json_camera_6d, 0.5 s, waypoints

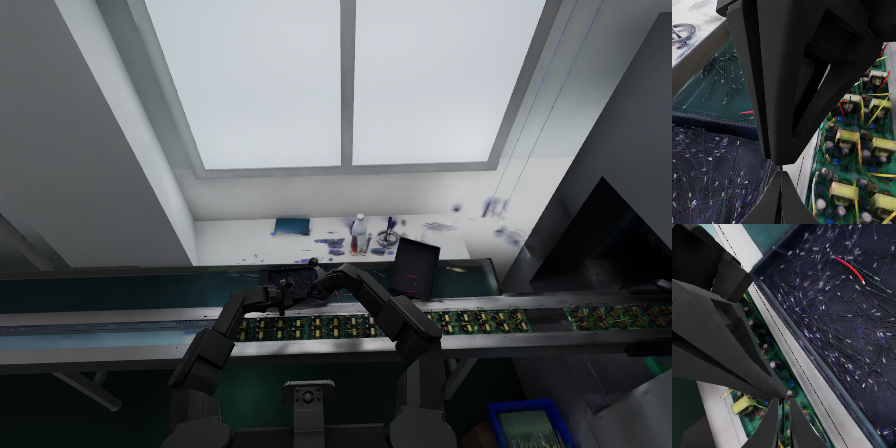R -90 251 1203, -70 49 51, 44 -27 86, 6. L -115 266 1209, 87 9 48, 30 69 -66, 0. Camera 1141, -2 -70 -72
{"right": {"position": [-0.090, 0.251, 1.203], "rotation": [-0.559, -0.829, 0.029, 0.439, -0.266, 0.859], "gripper": 0.006}, "left": {"position": [-0.115, 0.266, 1.209], "rotation": [0.389, -0.722, -0.573, 0.297, 0.687, -0.663], "gripper": 0.000}}

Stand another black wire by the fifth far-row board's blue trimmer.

{"right": {"position": [-0.091, 0.251, 1.203], "rotation": [-0.560, -0.828, 0.030, 0.439, -0.265, 0.859], "gripper": 0.000}, "left": {"position": [-0.115, 0.266, 1.209], "rotation": [0.389, -0.722, -0.573, 0.298, 0.687, -0.663], "gripper": 0.014}}
